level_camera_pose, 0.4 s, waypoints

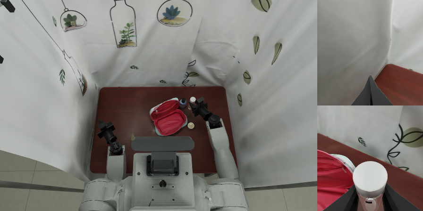R 211 1190 568, -51 33 79, 84 0 55, 33. L -357 1129 419, -57 7 82, 82 4 57, 0. Camera 1346, 0 91 41, 100 1 0
R553798392449533579584500555033 L411782355443507582582504557000

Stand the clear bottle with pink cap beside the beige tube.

R522797369426534557561500579022
